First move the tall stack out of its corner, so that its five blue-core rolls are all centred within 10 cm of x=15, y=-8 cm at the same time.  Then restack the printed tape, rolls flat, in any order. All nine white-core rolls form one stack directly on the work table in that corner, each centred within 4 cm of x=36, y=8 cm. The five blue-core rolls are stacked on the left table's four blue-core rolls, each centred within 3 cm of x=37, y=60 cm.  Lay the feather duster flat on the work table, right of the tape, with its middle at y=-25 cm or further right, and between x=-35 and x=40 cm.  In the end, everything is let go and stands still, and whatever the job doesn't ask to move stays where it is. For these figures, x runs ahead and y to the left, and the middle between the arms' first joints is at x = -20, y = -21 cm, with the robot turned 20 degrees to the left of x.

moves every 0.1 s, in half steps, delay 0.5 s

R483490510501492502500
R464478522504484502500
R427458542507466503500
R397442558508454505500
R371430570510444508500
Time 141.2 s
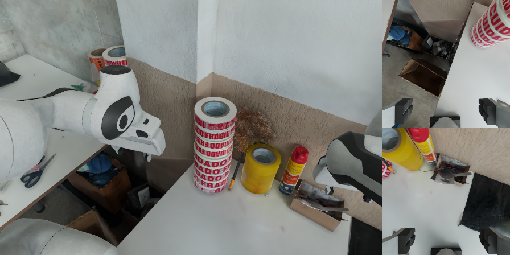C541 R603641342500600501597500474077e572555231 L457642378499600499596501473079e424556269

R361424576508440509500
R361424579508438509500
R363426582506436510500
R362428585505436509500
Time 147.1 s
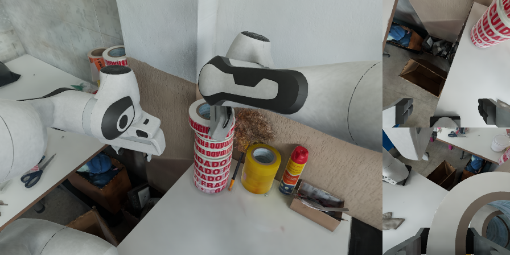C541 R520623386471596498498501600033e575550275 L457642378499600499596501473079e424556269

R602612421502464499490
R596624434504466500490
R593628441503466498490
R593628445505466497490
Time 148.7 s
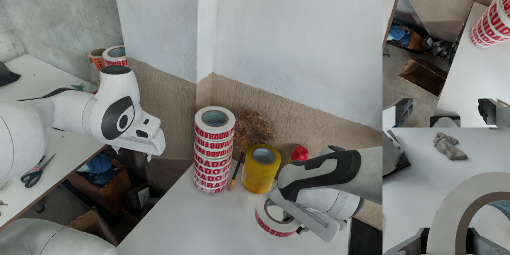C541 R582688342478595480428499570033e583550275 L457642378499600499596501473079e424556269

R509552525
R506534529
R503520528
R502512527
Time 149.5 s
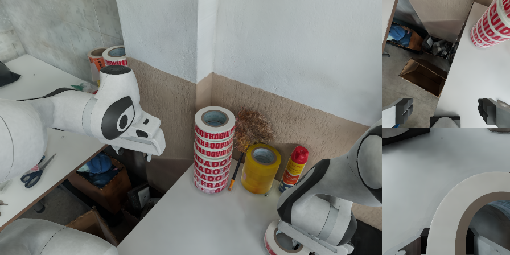C541 R591710335483595476421501561033e582557299 L457642378499600499596501473079e424556269

R501506513
R499504506
hold
hold
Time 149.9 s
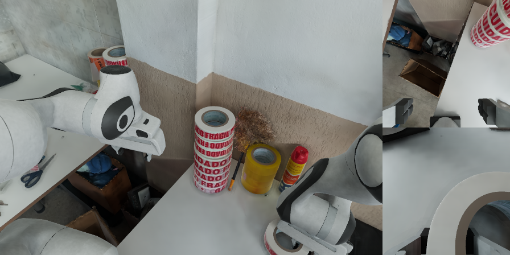C541 R591710337483596476420501560033e582558300 L457642378499600499596501473079e424556269

R498496497
R499496498
R499496498
R499496498
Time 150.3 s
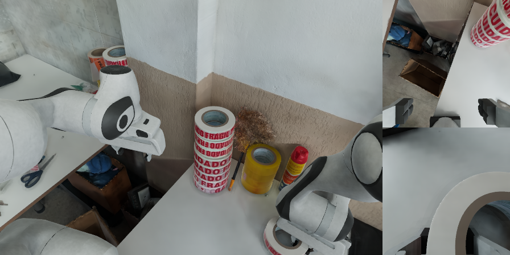C541 R592711339483596476420501560033e582559302 L457642378499600499596501473079e424556269

R499496498
R500496500
R500496500
R500496500
R500496500
R500496500
R500496500
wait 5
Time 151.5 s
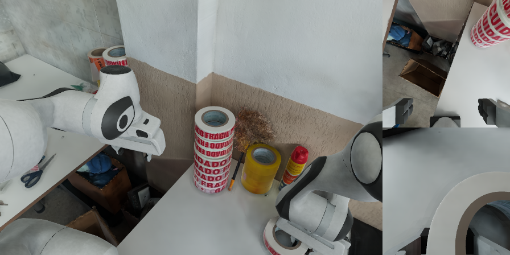C541 R591711339483595476420501560033e582559302 L457642378499600499596501473079e424556269

R500512496
R499524494
R499532494
R499540494
R501538497501498497540
R501532502502498496540
R503524505502498496540
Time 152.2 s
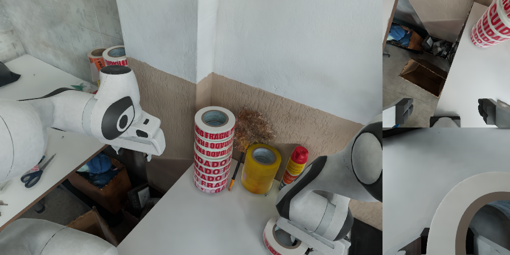C541 R591711339482595476420500561033e583559302 L457642378499600499596501473079e424556269

R504520507501498494522
R503520505
R503520505
R502520503
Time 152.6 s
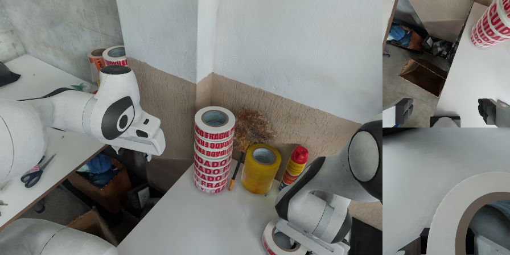C541 R591713337481595476421499561056e583560304 L457642378499600499596501473079e424556269

R501518502
R501488502
R501456502
R494412506
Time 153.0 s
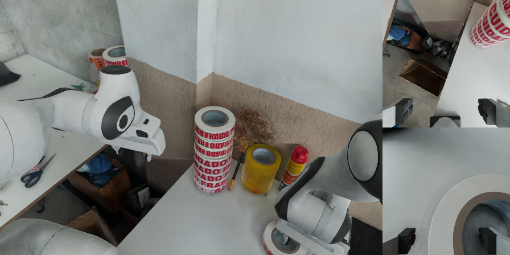C541 R591714338482596477420500560076e583561305 L457642378499600499596501473079e424556269

R487372506498504501500
R456350520499518503500
R430342531501532502500
R406344542501542502500
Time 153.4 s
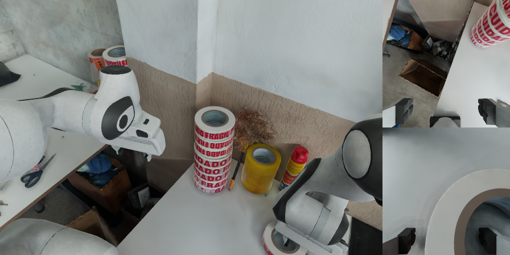C541 R591715338483596477420501560076e583561304 L457642378499600499596501473079e424556269

R393348547500546500500
R389352552497548499500
R389354557497550499500
R390356558496552500500
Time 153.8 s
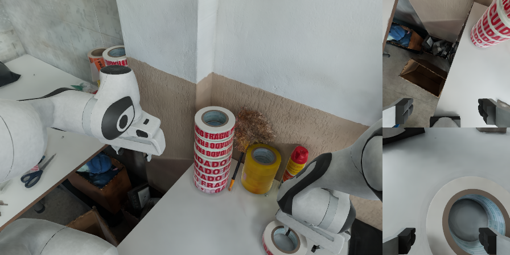C541 R588701344481596478424500565076e582555293 L457642378499600499596501473079e424556269

R393358559496554500500
R391360560497554502500
R391362560495554503500
R391362560495554503500
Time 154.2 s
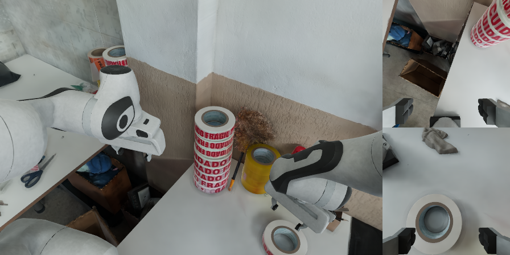C541 R572680355477596484441499581076e581550277 L457642378499600499596501473079e424556269

R394362561495554503500
R395362562495554503500
R398364563495554503500
R398364563494554501500
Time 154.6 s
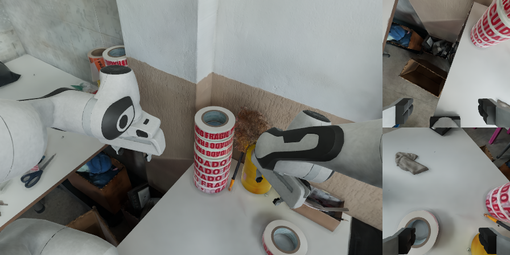C541 R554659368473596492467499594076e579549270 L457642378499600499596501473079e424556269

R398368567491554501500
R403388571492552498500
R407406578492548498500
R420450584492546495500
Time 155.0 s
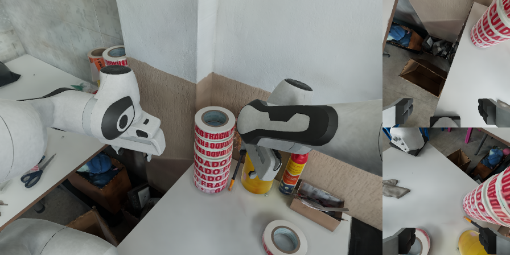C541 R539641378471596500490497599076e578549269 L457642378499600499596501473079e424556269

R428484589492542495500
R463514581493536493500
R491526576496530493500
R508518551499522494500
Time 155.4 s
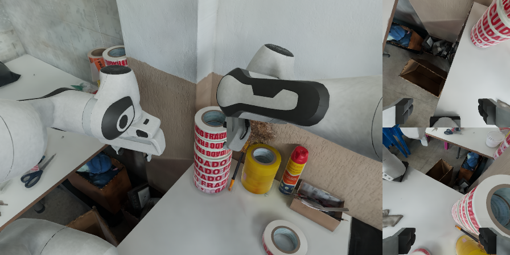C541 R523623388468595507516498599076e575550274 L457642378499600499596501473079e424556269

R513504529499514494500
R516490511500508493500
R515482502501506494500
R517480497501506494500
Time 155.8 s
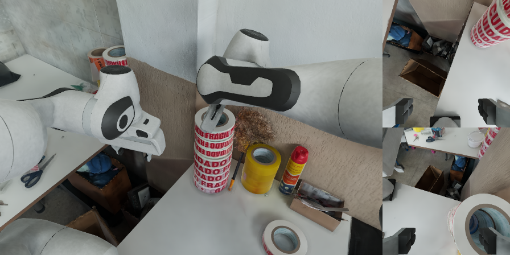C541 R514623399470595509533501594076e572552284 L457642378499600499596501473079e424556269

R517482497500506493500
R515486493500504493500
R513488490
R507492489
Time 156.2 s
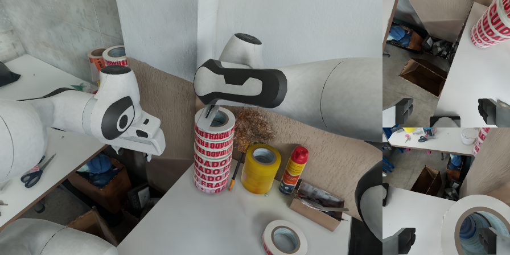C541 R513626404470595510537502593076e571554289 L457642378499600499596501473079e424556269

R503496489
R500500493
R499504494
R500506496
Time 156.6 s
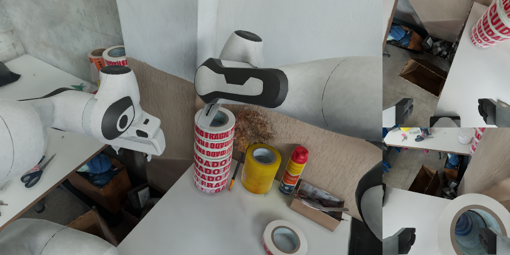C541 R515624404472595511539500592076e571554288 L457642378499600499596501473079e424556269

R501506497
R502504499
hold
hold
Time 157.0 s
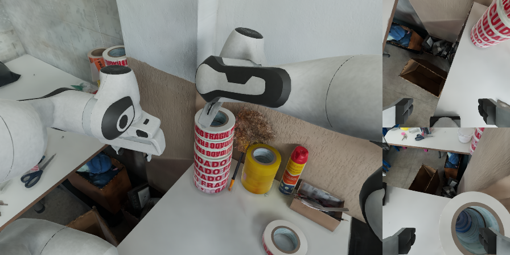C541 R515623403473596511539501592076e571553288 L457642378499600499596501473079e424556269

hold
hold
R502524503
R505546504
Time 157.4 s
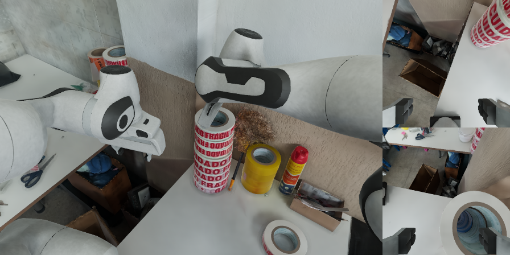C541 R515624403473596510539501592076e571553288 L457642378499600499596501473079e424556269

R504574507
R502594508
R499596510
R496590512
R493552511502496503500
R491516512503496505500
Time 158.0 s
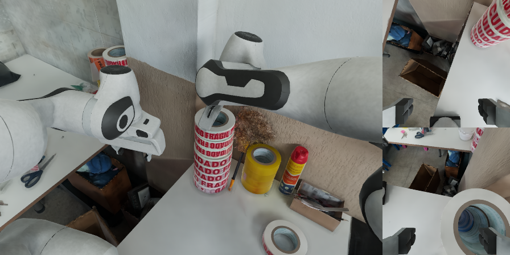C541 R516628402474596510540501592076e571554288 L457642378499600499596501473079e424556269

R491496512503496505460
R490490511503496505460
R492492510503496505460
R492494510503498505460
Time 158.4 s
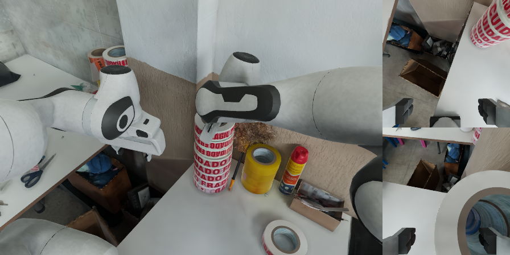C541 R517641402475596510540501592076e571554291 L457642378499600499596501473079e424556269

R492494510503498505466
R492494510503498505466
R492494510503498505466
R491472508503498505490
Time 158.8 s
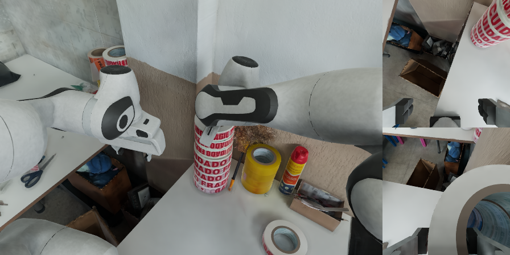C541 R517641402475596510540501592035e570555292 L457642378499600499596501473079e424556269

R491450505
R484442486502486503490
R480438463499474503490
R481446434498458501490
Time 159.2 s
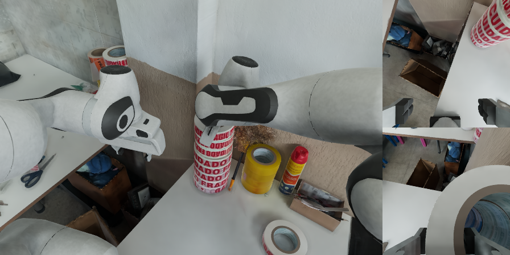C541 R517641403474596510539501592035e570555291 L457642378499600499596501473079e424556269

R486456417497450499490
R526470404497448499490
R565482396497450499490
R613492386497450499490
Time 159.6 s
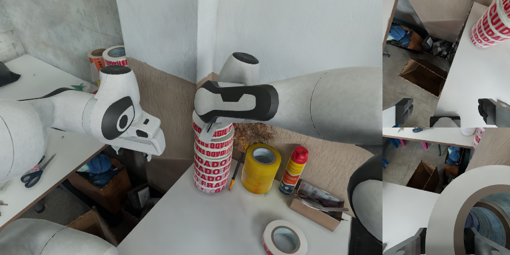C541 R514636401472596510532499595035e571554289 L457642378499600499596501473079e424556269

R646496379497448499490
R662510374498448501490
R663524372499446503490
R649554375499450503490
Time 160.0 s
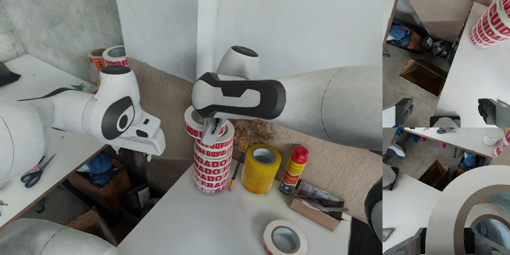C541 R514632392471596503508500600035e572552283 L457642378499600499596501473079e424556269

R636578381499452503490
R622600392499454503490
R616614403501456502490
R613620412502458499490
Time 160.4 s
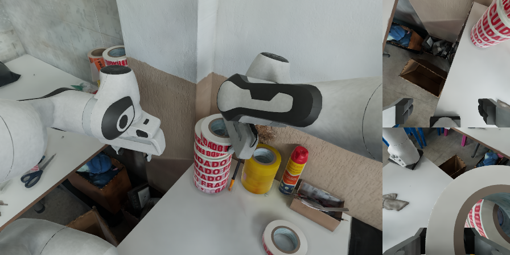C541 R535635378472596494481501598035e577549271 L457642378499600499596501473079e424556269

R615622415503458498490
R615622420502458496490
R616624421502456496490
R616628426501456497490
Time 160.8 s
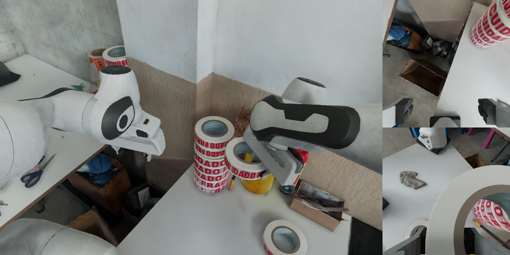C541 R554649363473595486457501590035e580548263 L457642378499600499596501473079e424556269

R615630427501456497490
R604628436498458497490
R592624443498460497490
R566608462498472497490
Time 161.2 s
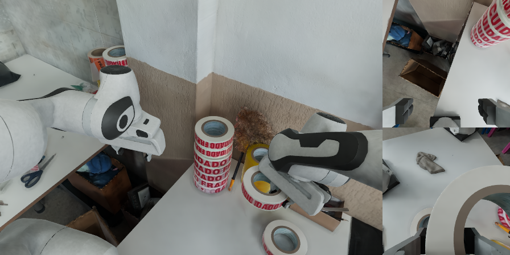C541 R573670350476595481437500578035e582549265 L457642378499600499596501473079e424556269

R545594477498482497490
R524570490496492498490
R512552497
R507530503
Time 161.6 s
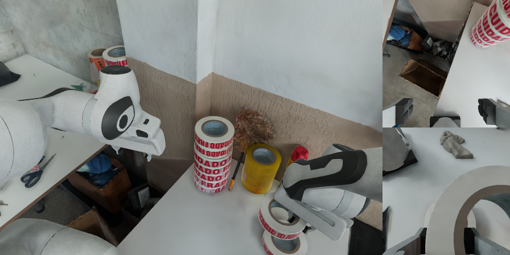C541 R586686341480596479425499566035e583550273 L457642378499600499596501473079e424556269

R502514508
R500506512
R499502510
R498502508
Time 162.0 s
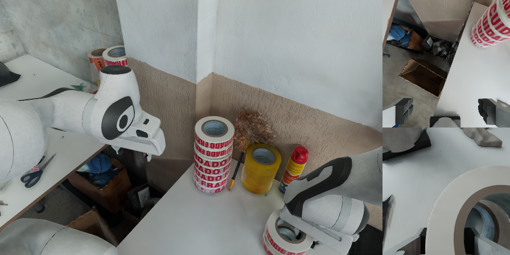C541 R591699337483596476420501560035e584552285 L457642378499600499596501473079e424556269

R499502506
R499502506
R498502504
hold
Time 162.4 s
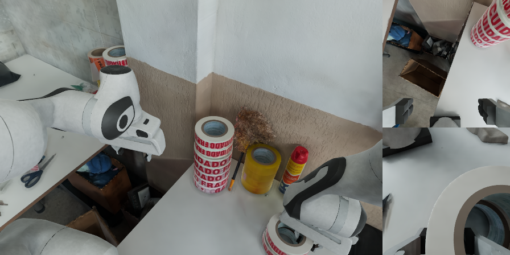C541 R591700338483596476420501560035e584553288 L457642378499600499596501473079e424556269

hold
hold
hold
hold
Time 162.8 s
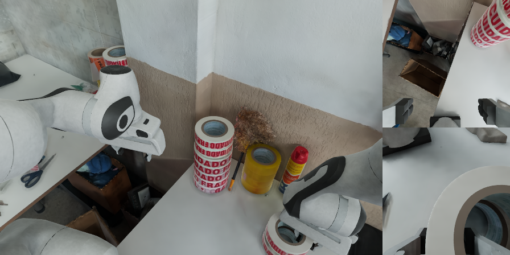C541 R591700338483596477420501560035e584553289 L457642378499600499596501473079e424556269

hold
R501508502
R504518507
R504524507
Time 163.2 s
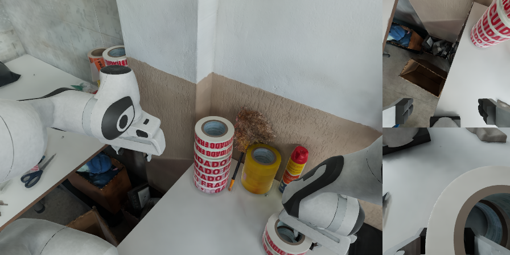C541 R591701339483596476420501560035e584553290 L457642378499600499596501473079e424556269

R506528506
R505528504
R505526504
R505520504503498498540
R505512504503498498540
R505510504502500496540
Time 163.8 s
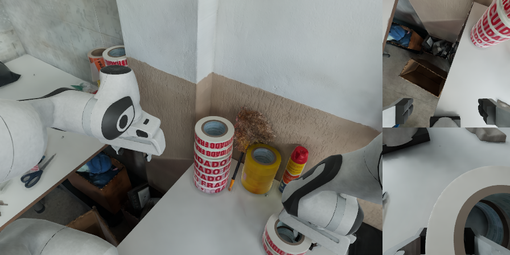C541 R591703339482595475420500560035e584555292 L457642378499600499596501473079e424556269

R506508501502500496521
R503510498
R505510497
R504510495
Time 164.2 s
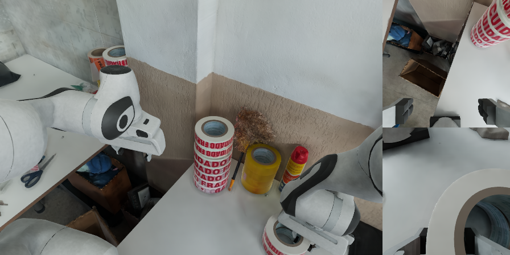C541 R591705339481595475420500560066e584556295 L457642378499600499596501473079e424556269

R501508494
R501480494
R500450496
R494412499
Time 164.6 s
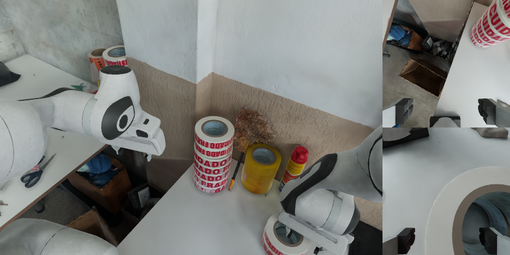C541 R591705340482595476420500560077e584556295 L457642378499600499596501473079e424556269

R490376499499504498500
R461362517500520500500
R436362533502534499500
R408368549499544498500
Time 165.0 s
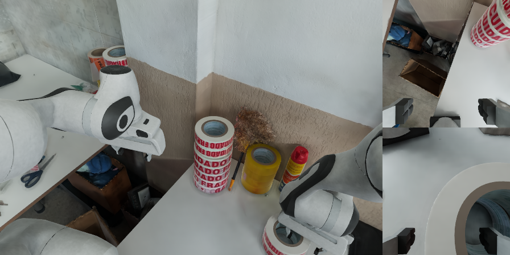C541 R592705340483596476420500560077e584555294 L457642378499600499596501473079e424556269

R386372563499550498500
R374376573497554499500
R368378576496556500500
R371380577495558503500
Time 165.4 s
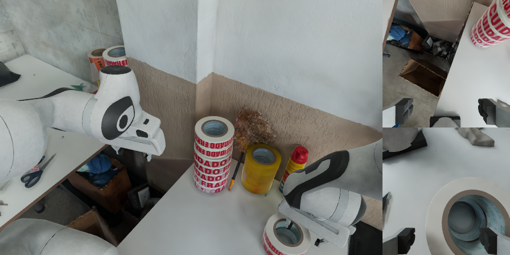C541 R588691344480596478424499565077e583551282 L457642378499600499596501473079e424556269

R374380578495558503500
R377380578495560503500
R377380578494560501500
R377380578494560501500
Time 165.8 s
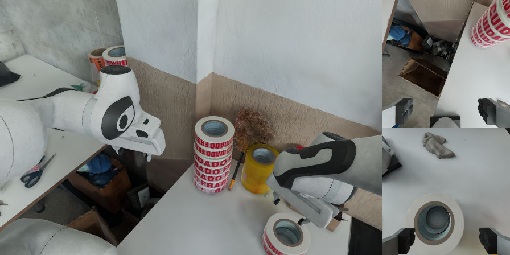C541 R571674356477596485443499582077e581549271 L457642378499600499596501473079e424556269

R375382579494558501500
R376384581492558502500
R378388584492558502500
R381402590491558501500
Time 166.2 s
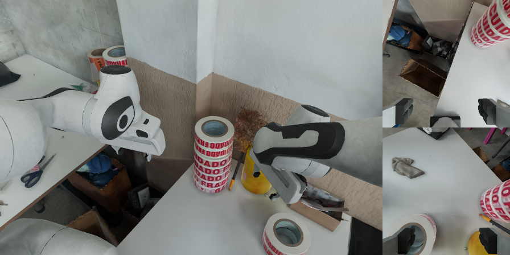C541 R551655370473596495473498596077e579549269 L457642378499600499596501473079e424556269

R384416595490556499500
R400454597491552496500
R414486600492548495500
R453514592492540495500
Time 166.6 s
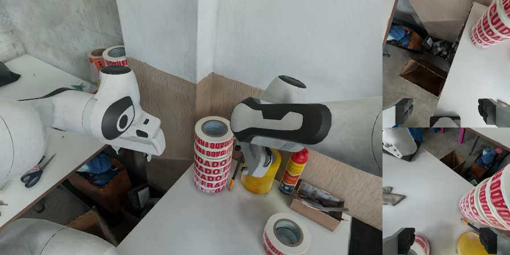C541 R534640380470595503498497600077e576549271 L457642378499600499596501473079e424556269

R486528584494534494500
R503522559497524495500
R509508537499516494500
R510494520500508493500
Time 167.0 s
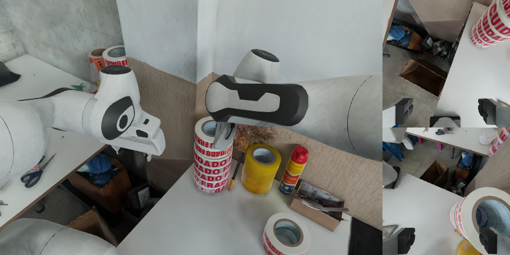C541 R517630392469595508524499597077e573551280 L457642378499600499596501473079e424556269

R509484511502506492500
R509482506502504492500
R509484504502504492500
R507488500501502494500
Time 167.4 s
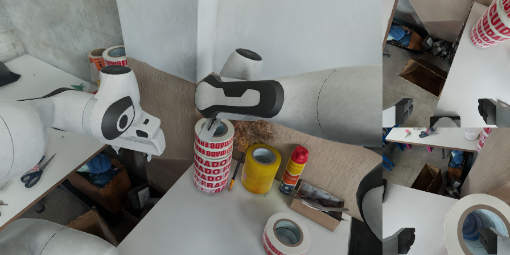C541 R514636402470595509537503593077e571554289 L457642378499600499596501473079e424556269

R505492497
R503496493
R502496492
R502496492
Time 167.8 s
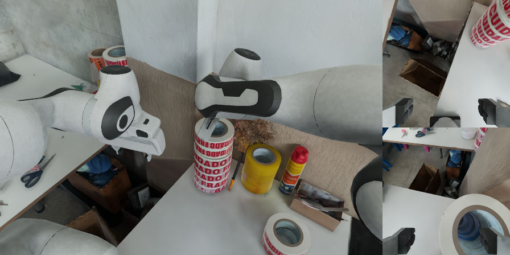C541 R515635404472595511538501592077e571554291 L457642378499600499596501473079e424556269

R501496494
R502498496
hold
hold
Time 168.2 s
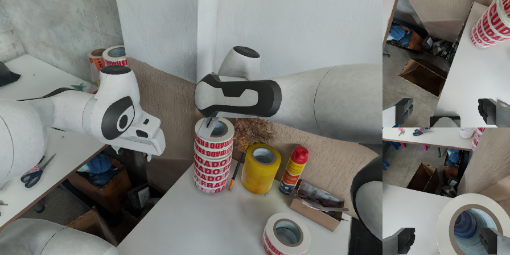C541 R515634404473596511539500592077e571554290 L457642378499600499596501473079e424556269

hold
hold
hold
hold
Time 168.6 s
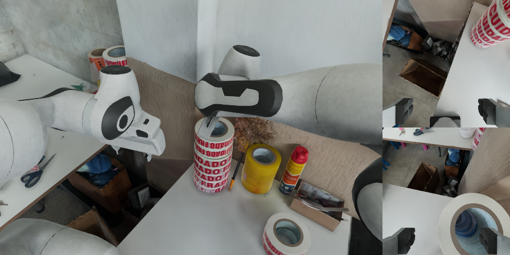C541 R515634403473596511539500592077e571554290 L457642378499600499596501473079e424556269

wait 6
R503524501
R506548499
R504578500
R503598505
R498600508
R495592510
R490554511
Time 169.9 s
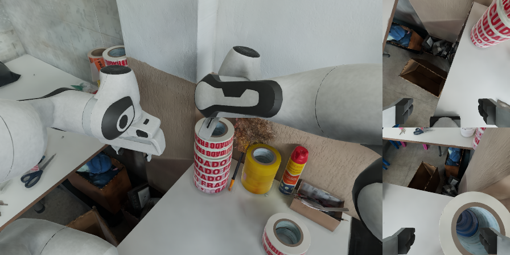C541 R516636402473596510539501592077e571554290 L457642378499600499596501473079e424556269

R490518511
R487498510503500505460
R487490510503500505460
R487492510503500505460
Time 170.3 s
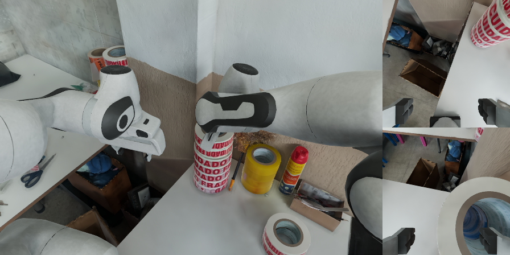C541 R518649401475596510539501592077e570555293 L457642378499600499596501473079e424556269

R489492509503500505460
R489494509503500505465
R489494509503500505465
R489494509503500505465
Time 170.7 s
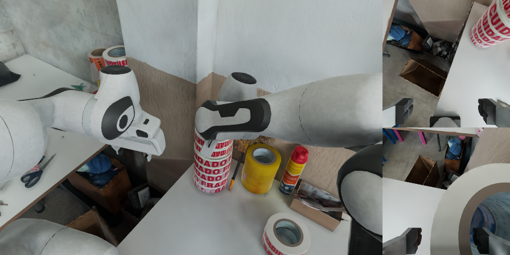C541 R518652402475596510539501592040e570556295 L457642378499600499596501473079e424556269

R490472506
R491450505
R487442487501486502490
R482438464498474501490
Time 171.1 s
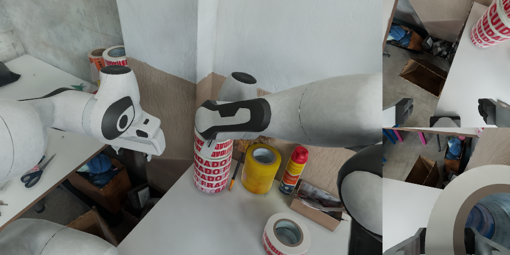C541 R517652402474596510539501592035e570556295 L457642378499600499596501473079e424556269

R485448437497458499490
R487456419497448499490
R528470405497446499490
R570482396497448499490
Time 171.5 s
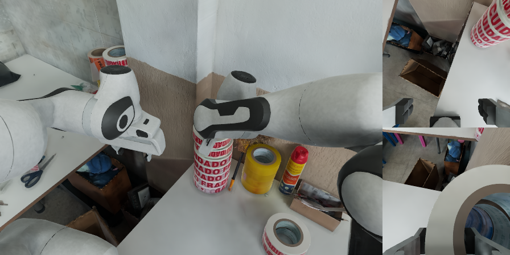C541 R515648402473596511537500593035e570556293 L457642378499600499596501473079e424556269

R618492387499448498490
R649496380499448498490
R665506375500446500490
R666514372500444500490
